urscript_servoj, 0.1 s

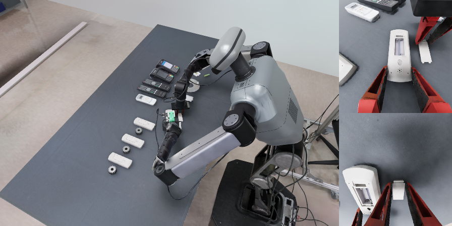R joints 13 160 -70 -30 -90 151, 352 -71 18, 0 0 -100, -86 -51 0, 24. L joints 0 145 -62 69 43 -36, 371 24 15, 36 -64 -68, -87 -49 -1, 49. Camera 25 835 1167, 26 -59 -76, -91 -40 0
servoj([0.2333, 2.7850, -1.2174, -0.5167, -1.5701, 2.6309]) # right
rq_move(193) # right
servoj([-0.0013, 2.5335, -1.0873, 1.2005, 0.7578, -0.6325]) # left
rq_move(131) # left

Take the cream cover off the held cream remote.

servoj([0.2284, 2.7816, -1.2256, -0.5206, -1.5625, 2.6181]) # right
rq_move(209) # right
servoj([-0.0014, 2.5336, -1.0910, 1.1921, 0.7607, -0.6303]) # left
rq_move(242) # left
